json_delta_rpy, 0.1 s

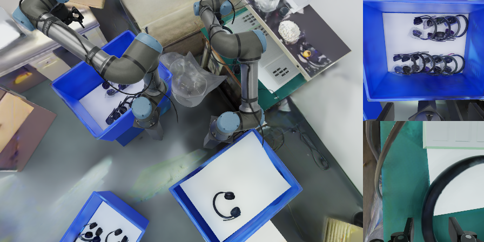R 745 -111 37, -13 -11 -99, -74 -66 17, 45. L 268 603 446, -9 -12 -99, 78 -62 0, 87. Camera -316 -36 1375, 23 4 -97, 17 -99 0

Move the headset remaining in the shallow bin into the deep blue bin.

{"right": {"position": {"x": 0.2, "y": 0.2, "z": 27.0}}}
